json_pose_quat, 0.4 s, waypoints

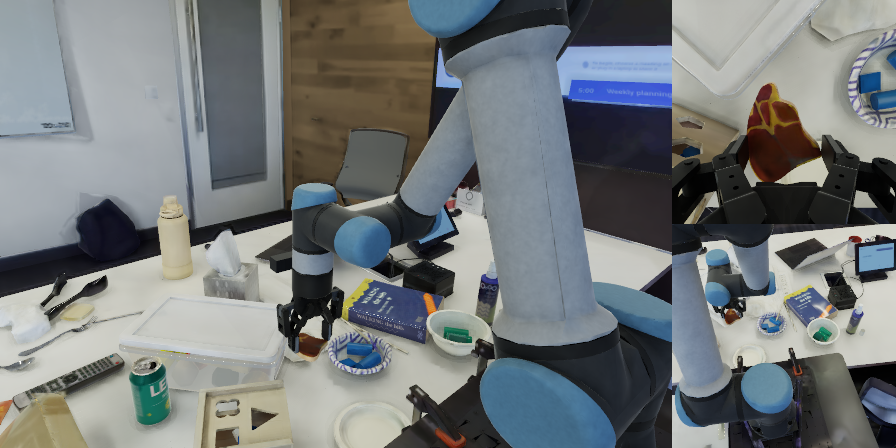R 457 98 163, 0 2 -100, -12 -99 -2, 63. Camera -83 559 667, 68 -65 -35, -68 -73 3
{"arm": {"position": [0.457, 0.098, 0.163], "rotation": [0.010, -0.998, 0.058, 0.003], "gripper": 0.063}}

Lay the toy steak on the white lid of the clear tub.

{"arm": {"position": [0.627, 0.137, 0.194], "rotation": [0.003, -0.999, 0.054, 0.008], "gripper": 0.023}}
